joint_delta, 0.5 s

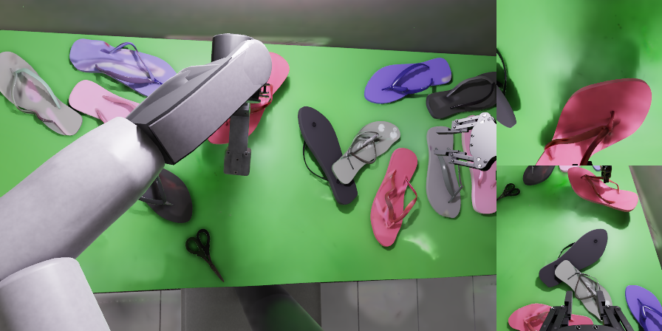R joints 73 79 -81 -105 39 24 61, 381 -222 287, 10 56 -82, 98 -18 -1, 29. L joints -74 29 99 -70 42 -40 -42, 502 92 120, 17 -20 -96, 8 98 -19, 9. Camera 302 203 848, 7 -15 -99, -1 -99 15

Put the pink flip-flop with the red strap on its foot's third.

R500500500500500500500501 L502661494331463598441491
